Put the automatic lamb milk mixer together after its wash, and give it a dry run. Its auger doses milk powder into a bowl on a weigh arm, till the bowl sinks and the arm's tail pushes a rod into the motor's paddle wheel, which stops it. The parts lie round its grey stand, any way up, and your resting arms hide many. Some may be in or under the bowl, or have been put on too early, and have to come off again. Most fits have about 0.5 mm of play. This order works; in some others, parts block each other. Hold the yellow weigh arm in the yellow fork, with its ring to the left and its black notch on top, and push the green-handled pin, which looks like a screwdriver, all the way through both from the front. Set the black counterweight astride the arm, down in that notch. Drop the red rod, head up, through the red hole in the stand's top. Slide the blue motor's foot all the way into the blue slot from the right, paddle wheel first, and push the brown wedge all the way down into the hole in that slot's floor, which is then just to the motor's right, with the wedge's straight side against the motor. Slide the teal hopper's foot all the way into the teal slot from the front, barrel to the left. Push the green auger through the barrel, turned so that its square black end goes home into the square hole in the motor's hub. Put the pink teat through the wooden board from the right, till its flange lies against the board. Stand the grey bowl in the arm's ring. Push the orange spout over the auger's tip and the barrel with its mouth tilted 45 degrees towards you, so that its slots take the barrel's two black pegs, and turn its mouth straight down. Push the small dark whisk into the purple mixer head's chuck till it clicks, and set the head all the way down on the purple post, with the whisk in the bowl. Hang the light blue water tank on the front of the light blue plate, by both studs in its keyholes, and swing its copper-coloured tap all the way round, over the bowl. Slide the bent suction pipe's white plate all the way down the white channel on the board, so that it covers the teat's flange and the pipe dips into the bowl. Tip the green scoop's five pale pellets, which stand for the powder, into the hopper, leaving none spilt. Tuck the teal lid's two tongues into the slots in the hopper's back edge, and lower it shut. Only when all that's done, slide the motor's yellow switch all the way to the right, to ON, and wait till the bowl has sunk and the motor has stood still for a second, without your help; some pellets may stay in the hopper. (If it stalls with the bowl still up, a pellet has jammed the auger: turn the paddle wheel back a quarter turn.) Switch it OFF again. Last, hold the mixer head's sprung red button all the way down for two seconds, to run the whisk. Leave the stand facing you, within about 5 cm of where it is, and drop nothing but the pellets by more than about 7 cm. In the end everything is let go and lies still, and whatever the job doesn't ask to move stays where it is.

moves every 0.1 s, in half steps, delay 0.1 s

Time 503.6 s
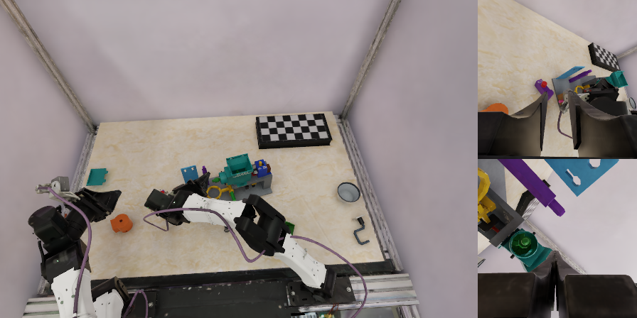C556 R473704376523537590443430543000 L407684346517520596581442498032

R464570471488494489500
R466568470488494489500
R470566469489494491500
R474566468489492491500
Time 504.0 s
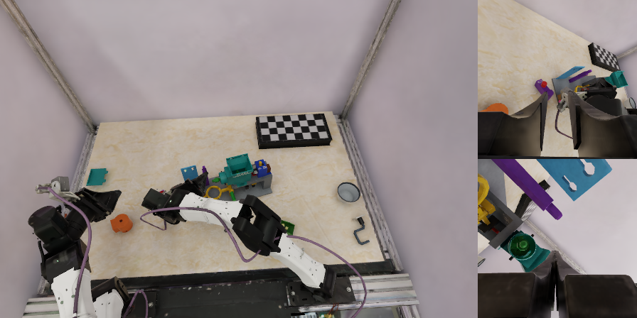C556 R471705376524537590443430544000 L407684346517520596581442498032

R475566470489492491500
R475566470489492491500
R475566470489492491500
R478562473489492491500
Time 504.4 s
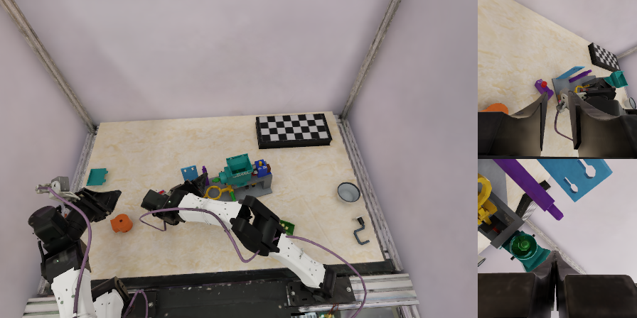C556 R471706375524537590442431544000 L407684346517520596581442498032

R484548482492494494500
R494526493493498498500
R501510502
R501506504
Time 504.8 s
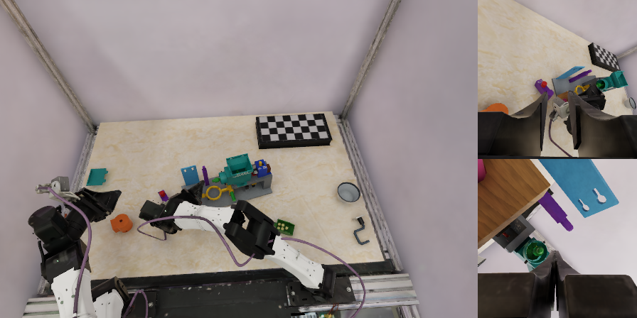C556 R468712372523539589438435544000 L407684346517520596581442498032

R501504504
R502502506
R501502504
hold
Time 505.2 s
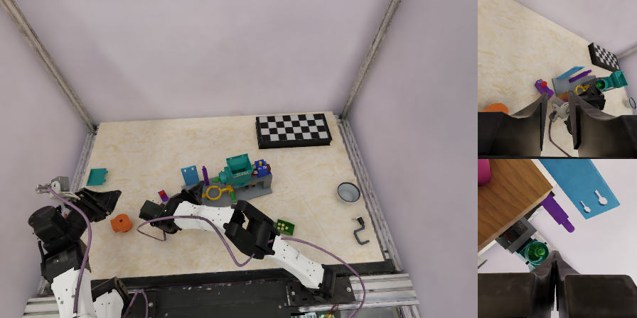C556 R468713372522540589439435545000 L407684346517520596581442498032

hold
hold
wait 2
R511498488501502502533
R522498477499504504533
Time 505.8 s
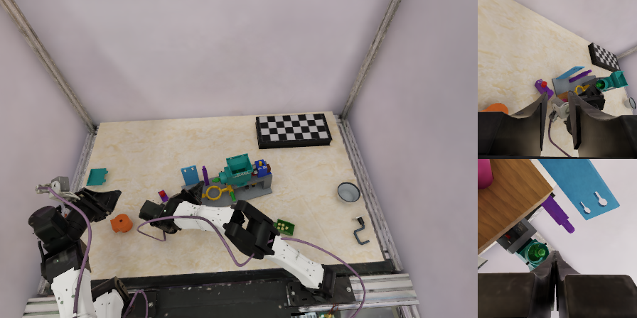C556 R468713372522540589439435545003 L407684346517520596581442498032

R538498466498506507528
R554496457498508507500
R572486448498510513500
R579468441500512521500
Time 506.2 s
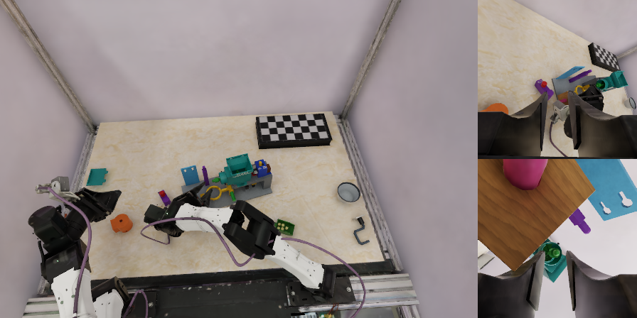C556 R473718369526542587440437549033 L407684346517520596581442498032

R561460453500510523500
R567464464500512523500
R575476470499514523500
R585488471495514518500
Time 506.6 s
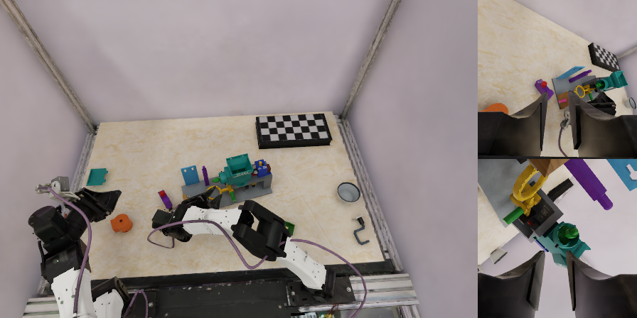C556 R483715363528544585448432552033 L407684346517520596581442498032

R591488477492516521500
R593486483491518526500
R598488486491520526500
R602490491489522526500
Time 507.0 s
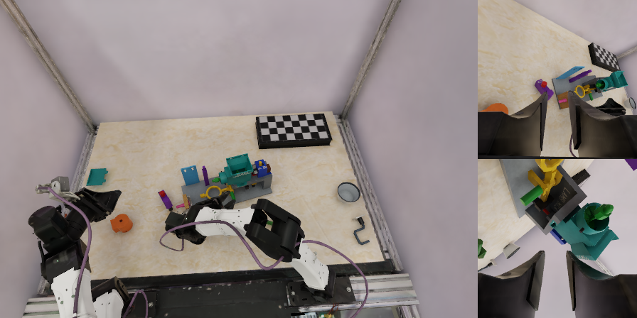C556 R496715359531550581455432558033 L407684346517520596581442498032

R599494490487522527500
R595500489485520525500
R596502486483520526500
R596502486481520527500
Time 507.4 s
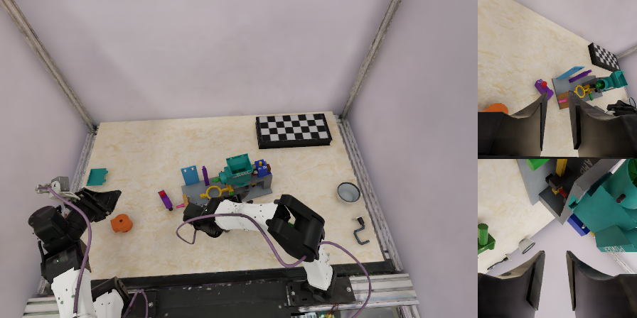C556 R511714359535558574469433567033 L407684346517520596581442498032

R594504485479518527500
R593502483476518526500
R592504479476514524500
R587504479475512522500
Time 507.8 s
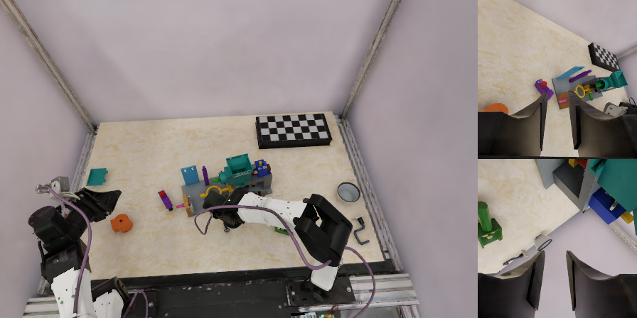C556 R526714358536568564486437576033 L407684346517520596581442498032

R591506475473508521500
R591506475473506521500
R590508474471504521500
R588510474471500521500
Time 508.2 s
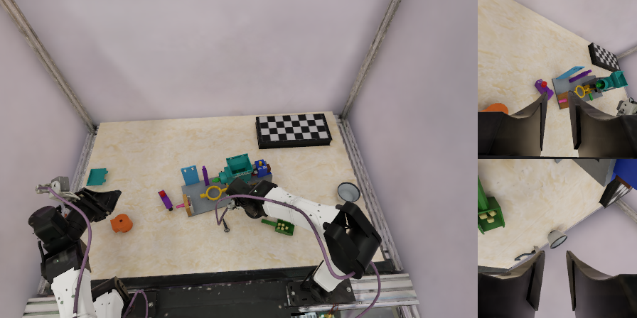C556 R541713356533578553500444583033 L407684346517520596581442498032

R586512475471498521500
R586514473473494521500
R584520475473494521500
R583524478473492522500
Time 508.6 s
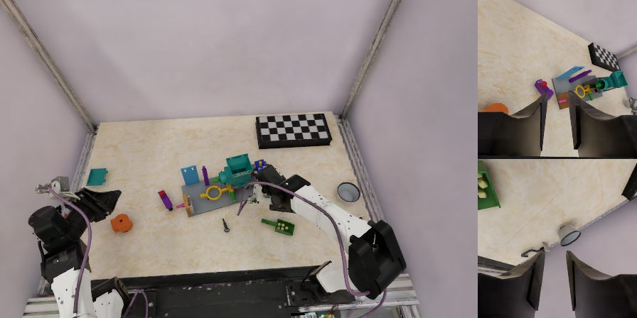C556 R556712355526587542513453588033 L407684346517520596581442498032

R578526481474490524500
R573534487476492526500
R569538492478492525500
R564540498481494527500
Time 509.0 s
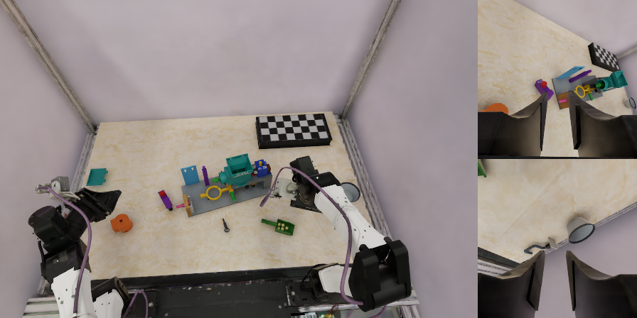C556 R572714354519593532523464590033 L407684346517520596581442498032

R560542512484500523500
R556544527485506521500
R549536540492508517500
R547522553502514514500
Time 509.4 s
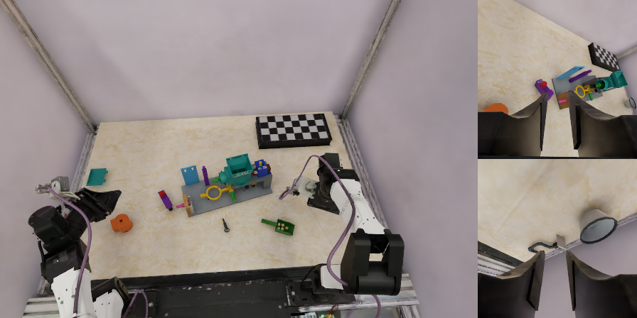C556 R585721353513597519534478591033 L407684346517520596581442498032

R543512554507518510500
R536508550509518508500
R525506543508514506500
R520506532508516506500
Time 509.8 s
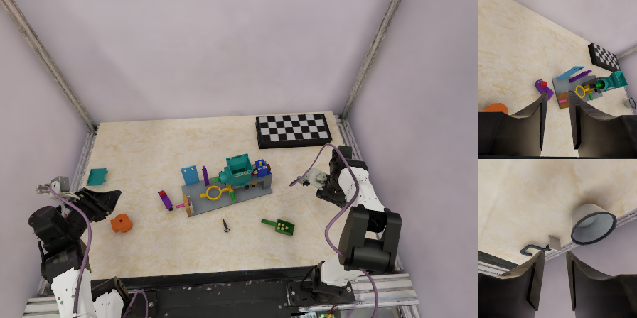C556 R593724359512598516544481588033 L407684346517520596581442498032

R518504526508516506500
R517502524508516506500
R515502523508514506500
R511502522508512506500
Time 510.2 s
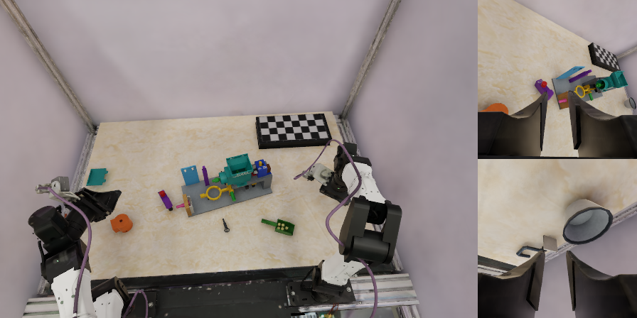C556 R597725361513598515551481584033 L407684346517520596581442498032

R511502522507512504500
R511502522507512504500
R510502520507510504500
R507502517507508504500
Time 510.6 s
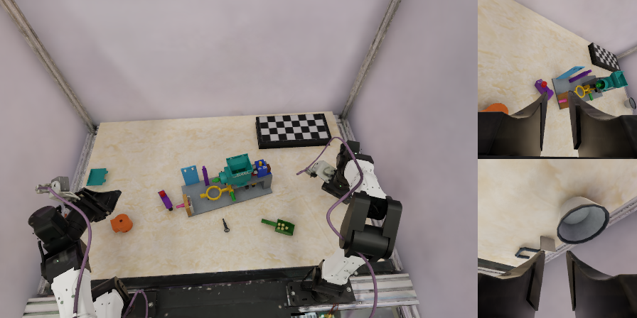C556 R599725362513598514556481580033 L407684346517520596581442498032

R503500512507504504500
R500498513507502504500
R497498511507500504500
R498498513507500504500
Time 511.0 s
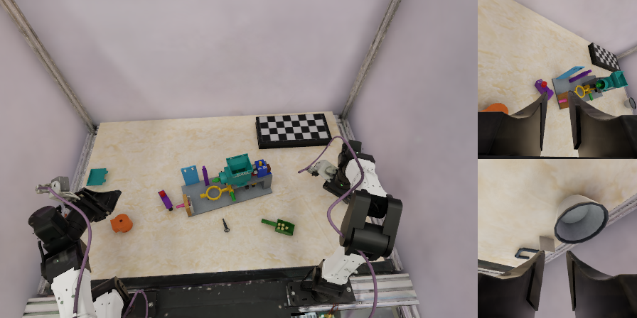C556 R600726363513598514558481579033 L407684346517520596581442498032

R497498511507500504500
R497498511507500502500
R496498509
R497498505
hold
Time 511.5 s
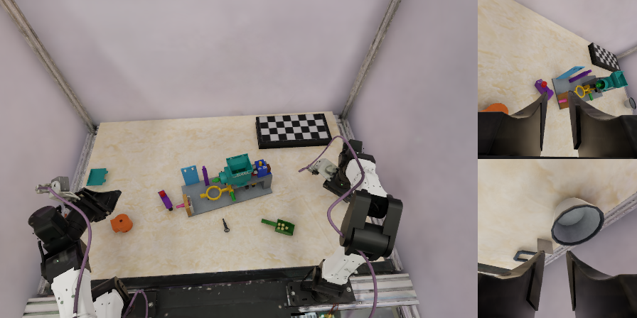C556 R600726364512598516559479578033 L407684346517520596581442498032

hold
hold
hold
hold
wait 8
